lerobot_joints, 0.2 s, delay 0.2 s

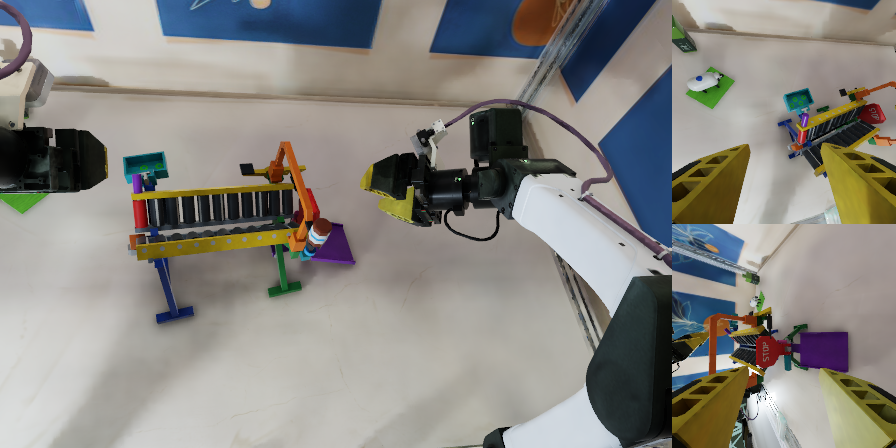R joints 2 95 69 -30 -53 23, 384 -158 169, 29 81 -51, 9 -55 -83, 70. L joints -8 79 88 -62 8 -7, 344 233 275, 56 -21 -80, -10 -98 19, 69. Camera -1 -2 699, 53 -14 -84, -8 -99 12
{"right_j1.pos": 2.2, "right_j2.pos": 95.2, "right_j3.pos": 68.9, "right_j4.pos": -30.3, "right_j5.pos": -53.2, "right_j6.pos": 23.1, "right_grip.pos": 75, "left_j1.pos": -8.2, "left_j2.pos": 79.3, "left_j3.pos": 88.3, "left_j4.pos": -62.4, "left_j5.pos": 7.7, "left_j6.pos": -7.4, "left_grip.pos": 74}

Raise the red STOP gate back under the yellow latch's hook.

{"done": true}
